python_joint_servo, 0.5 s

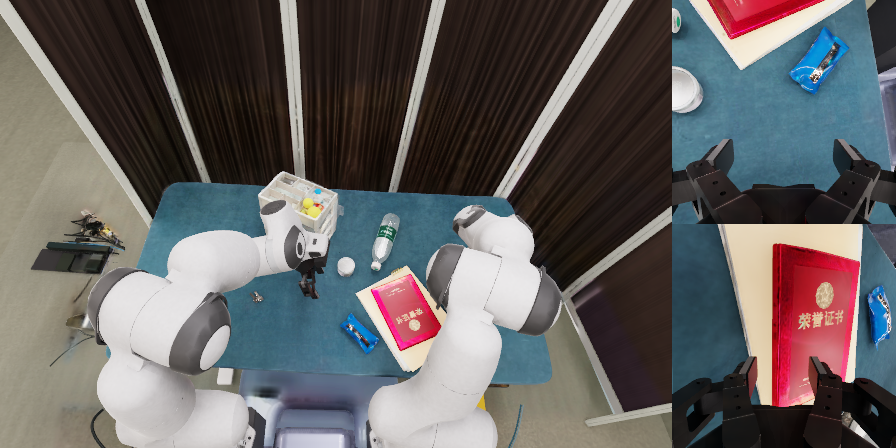R joints -12 22 -17 -125 29 114 61, 417 -392 84, -22 52 -82, -35 75 57, 45. L joints 0 5 -24 -140 -31 136 50, 394 -3 142, -21 -33 -92, -98 12 18, 85. Camera -92 -38 1229, 54 -1 -84, 1 -100 2
right.servo_j([-0.207, 0.389, -0.294, -2.174, 0.509, 1.986, 1.072])
right.gripper.move(0.045)
left.servo_j([-0.005, 0.091, -0.426, -2.438, -0.550, 2.382, 0.872])
left.gripper.move(0.085)

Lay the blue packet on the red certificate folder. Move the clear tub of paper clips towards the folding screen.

right.servo_j([-0.102, 0.185, -0.306, -2.409, 0.402, 2.172, 1.157])
right.gripper.move(0.078)
left.servo_j([-0.137, 0.324, -0.393, -2.224, -0.146, 2.521, 0.650])
